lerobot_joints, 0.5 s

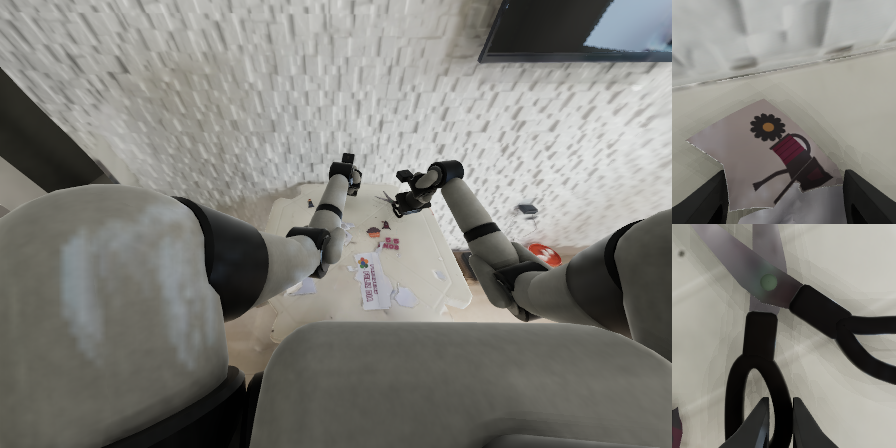R joints -20 18 -11 -101 31 82 5, 597 -168 36, 43 13 -89, 29 -96 0, 10. L joints -26 -20 -1 -63 -9 49 2, 723 30 39, 70 -9 -71, -17 -98 -4, 52. Torso joints 414. Base. Camera 64 63 523, 69 0 -72, 1 -100 0
{"right_j1.pos": -19.9, "right_j2.pos": 18.1, "right_j3.pos": -10.9, "right_j4.pos": -100.7, "right_j5.pos": 30.8, "right_j6.pos": 82.0, "right_j7.pos": 4.5, "right_grip.pos": 12, "left_j1.pos": -26.0, "left_j2.pos": -20.4, "left_j3.pos": -1.5, "left_j4.pos": -63.2, "left_j5.pos": -9.2, "left_j6.pos": 49.2, "left_j7.pos": 2.4, "left_grip.pos": 58, "t1.pos": 413.8, "forward.pos": 0.0, "left.pos": 0.0, "turn_left.pos": 0.0}

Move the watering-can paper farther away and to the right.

{"right_j1.pos": -19.9, "right_j2.pos": 18.1, "right_j3.pos": -10.9, "right_j4.pos": -100.7, "right_j5.pos": 31.9, "right_j6.pos": 82.0, "right_j7.pos": 5.1, "right_grip.pos": 6, "left_j1.pos": -26.0, "left_j2.pos": -20.4, "left_j3.pos": -1.4, "left_j4.pos": -63.2, "left_j5.pos": -9.1, "left_j6.pos": 49.2, "left_j7.pos": 2.4, "left_grip.pos": 55, "t1.pos": 408.6, "forward.pos": 0.0, "left.pos": 0.0, "turn_left.pos": 0.0}
